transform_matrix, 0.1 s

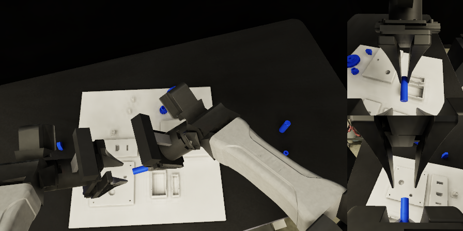R 351 -13 106, 1 76 -65, 100 -1 0, 12. L 351 61 117, 0 -88 -47, -100 0 1, 39. Camera 146 -5 777, 42 -12 -90, -29 -96 0
right matrix: 0.007 1.000 0.010 0.351 0.647 -0.012 0.762 -0.013 0.762 0.001 -0.647 0.106; gripper: 0.012
left matrix: 0.007 -1.000 0.002 0.351 -0.475 -0.005 -0.880 0.061 0.880 0.005 -0.475 0.117; gripper: 0.039

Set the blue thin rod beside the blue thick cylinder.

right matrix: 0.008 1.000 -0.001 0.349 0.647 -0.004 0.762 -0.011 0.762 -0.007 -0.647 0.105; gripper: 0.000
left matrix: 0.004 -1.000 0.000 0.351 -0.475 -0.001 -0.880 0.061 0.880 0.003 -0.475 0.119; gripper: 0.038
